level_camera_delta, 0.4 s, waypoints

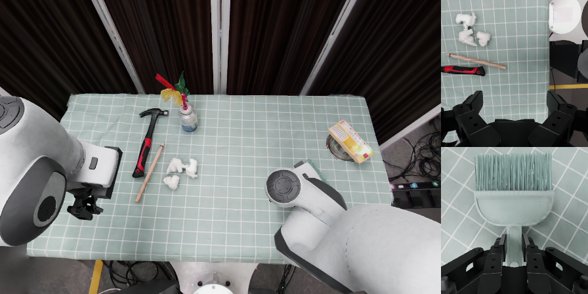R 227 833 191, 29 94 17, 50 0 -86, 20. L -264 595 143, 0 100 -2, -9 -3 -100, 85. Camera 896, 1 92 39, 100 -1 0

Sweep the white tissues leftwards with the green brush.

R500535503500503499485
